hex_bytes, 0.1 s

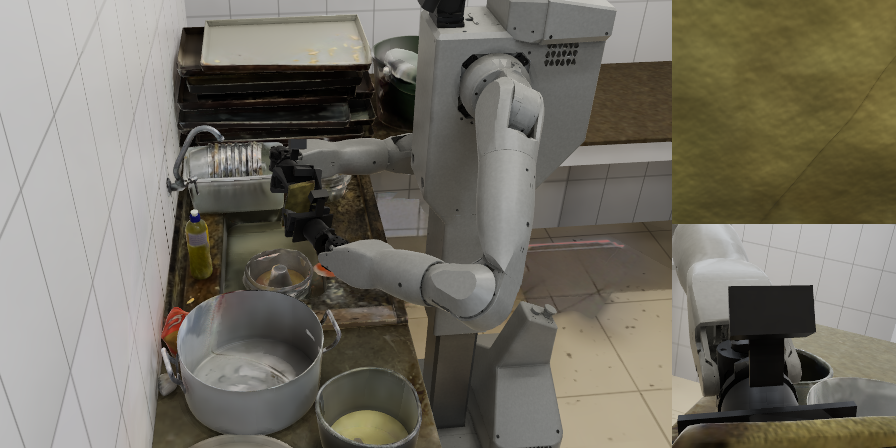R -81 1009 1628, 34 -14 -93, -93 -19 -31, 84. L -98 1065 1617, -48 -2 88, 86 18 47, 68. Camera 1315, 0 56 83, 100 0 0

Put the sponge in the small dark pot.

7F87FC7478087F77FF0A881680772E800800800514
